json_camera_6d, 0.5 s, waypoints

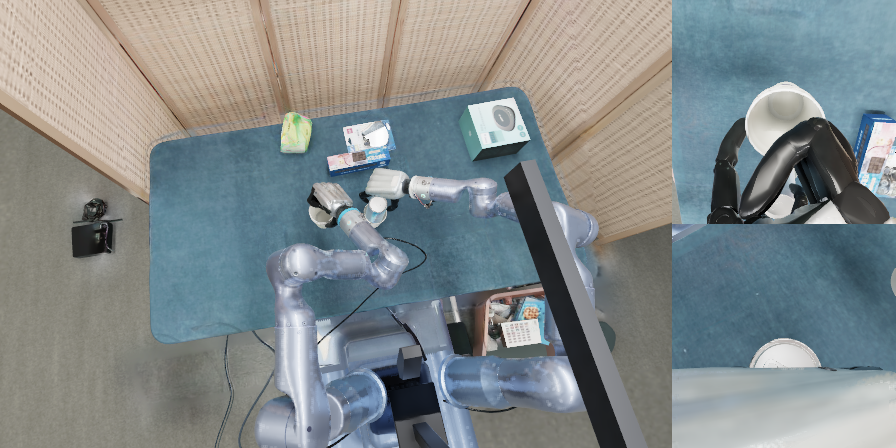R 123 -57 1021, -15 63 76, -93 -35 11, 55, tips -21 87 126, -34 131 143, -36 73 93, -45 82 72, -60 80 61. L -33 -34 962, 1 29 96, -27 -92 28, 72, tips 33 78 131, 46 140 137, 41 79 82, 52 86 67, 65 83 53. Camera 1113, -1 -28 -96
{"right": {"position": [0.123, -0.057, 1.021], "rotation": [-0.332, 0.691, -0.642, -0.932, -0.347, 0.109], "gripper": 0.055, "thumb": [-0.021, 0.087, 0.126], "index": [-0.034, 0.131, 0.143], "middle": [-0.036, 0.073, 0.093], "ring": [-0.045, 0.082, 0.072], "little": [-0.060, 0.080, 0.061]}, "left": {"position": [-0.033, -0.034, 0.962], "rotation": [-0.962, 0.262, -0.071, -0.271, -0.922, 0.277], "gripper": 0.072, "thumb": [0.033, 0.078, 0.131], "index": [0.046, 0.140, 0.137], "middle": [0.041, 0.079, 0.082], "ring": [0.052, 0.086, 0.067], "little": [0.065, 0.083, 0.053]}}

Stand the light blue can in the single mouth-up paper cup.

{"right": {"position": [0.123, -0.055, 1.028], "rotation": [-0.332, 0.690, -0.643, -0.931, -0.349, 0.107], "gripper": 0.044, "thumb": [-0.021, 0.087, 0.127], "index": [-0.034, 0.131, 0.143], "middle": [-0.036, 0.073, 0.093], "ring": [-0.045, 0.082, 0.072], "little": [-0.060, 0.080, 0.061]}, "left": {"position": [-0.033, -0.034, 0.962], "rotation": [-0.962, 0.262, -0.071, -0.272, -0.922, 0.276], "gripper": 0.069, "thumb": [0.033, 0.078, 0.131], "index": [0.046, 0.140, 0.137], "middle": [0.041, 0.079, 0.082], "ring": [0.052, 0.086, 0.067], "little": [0.065, 0.083, 0.053]}}
